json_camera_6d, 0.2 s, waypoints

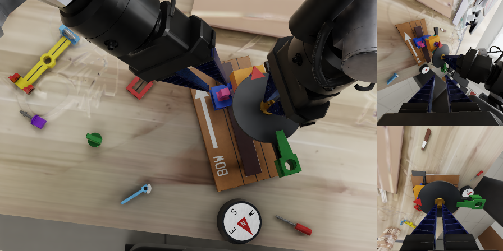R 127 -34 705, -15 24 96, 28 94 -19, 14. L 34 -60 628, 63 32 71, 78 -23 -58, 29. Camera 847, 12 -16 -98
{"right": {"position": [0.127, -0.034, 0.705], "rotation": [0.948, -0.243, 0.208, 0.283, 0.939, -0.194], "gripper": 0.014}, "left": {"position": [0.034, -0.060, 0.628], "rotation": [0.018, -0.919, 0.394, 0.778, -0.234, -0.583], "gripper": 0.029}}

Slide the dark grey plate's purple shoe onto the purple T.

{"right": {"position": [0.125, -0.039, 0.706], "rotation": [0.947, -0.243, 0.208, 0.284, 0.939, -0.194], "gripper": 0.000}, "left": {"position": [0.034, -0.060, 0.628], "rotation": [0.018, -0.919, 0.395, 0.777, -0.235, -0.584], "gripper": 0.029}}
